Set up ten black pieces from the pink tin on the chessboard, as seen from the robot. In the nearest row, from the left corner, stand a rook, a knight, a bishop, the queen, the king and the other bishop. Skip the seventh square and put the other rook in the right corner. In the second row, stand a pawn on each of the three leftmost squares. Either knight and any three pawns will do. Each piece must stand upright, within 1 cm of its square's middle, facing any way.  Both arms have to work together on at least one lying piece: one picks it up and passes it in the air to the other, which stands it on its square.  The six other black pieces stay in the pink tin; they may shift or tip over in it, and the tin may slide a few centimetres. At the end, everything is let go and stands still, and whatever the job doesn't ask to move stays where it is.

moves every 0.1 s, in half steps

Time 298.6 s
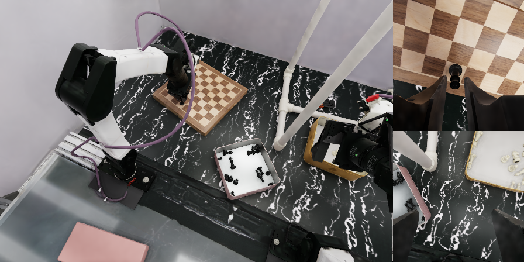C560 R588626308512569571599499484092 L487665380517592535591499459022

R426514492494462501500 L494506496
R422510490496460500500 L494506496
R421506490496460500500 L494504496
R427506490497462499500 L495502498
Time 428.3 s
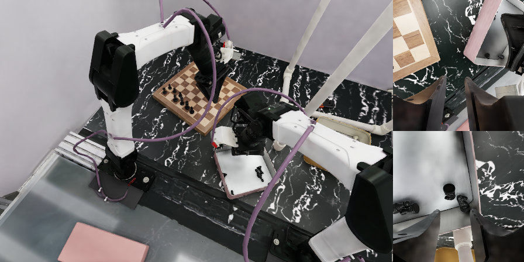C560 R545664326485597517491482598038 L516642360548584475553450432024

R494534483490492498500
R495536480490492498500
R495528480490494498500
R496524478490494498500
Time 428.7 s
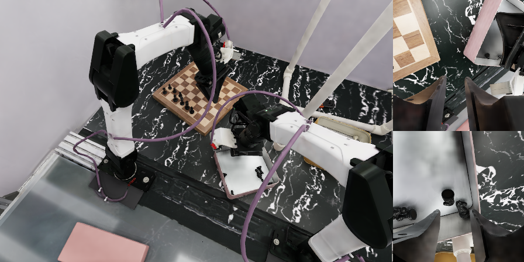C560 R545667327485597517490482598038 L516642360548584475553450432024

R496518478490494498500
R498516477490494498500
R499516474490494498500
R499516474488494499500
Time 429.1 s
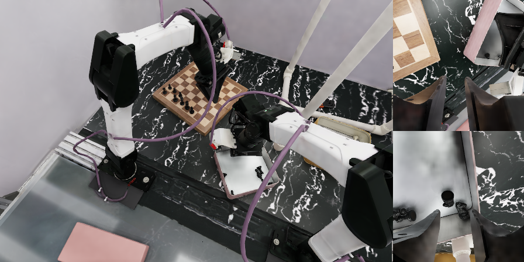C560 R544668326485598516489482598038 L516642360548584475553450432024

R500516476490496498500
R501510482493498499500
R502506486493498499500
R502502490
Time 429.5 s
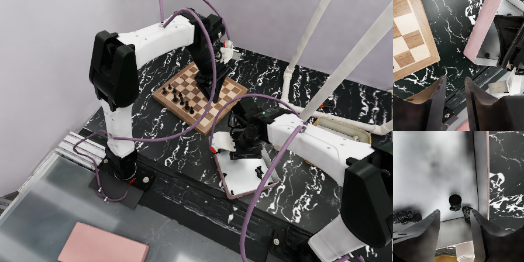C560 R544669324485598513488485598038 L516642360548584475553450432024

R502500495
hold
R501496502
R500496504
